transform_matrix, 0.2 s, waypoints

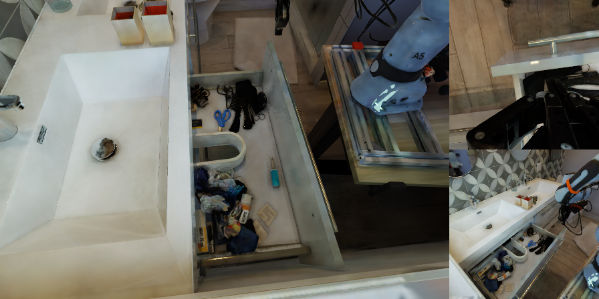R 332 -125 20, -10 -3 -99, -1 100 -3, 1. Camera 473 512 435, 2 -45 -89, -100 -5 0
matrix: -0.995 -0.006 -0.103 0.332 -0.003 1.000 -0.030 -0.125 0.103 -0.029 -0.994 0.020; gripper: 0.001

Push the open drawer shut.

matrix: -0.979 -0.132 -0.157 0.266 -0.129 0.991 -0.024 -0.120 0.159 -0.003 -0.987 -0.038; gripper: 0.000
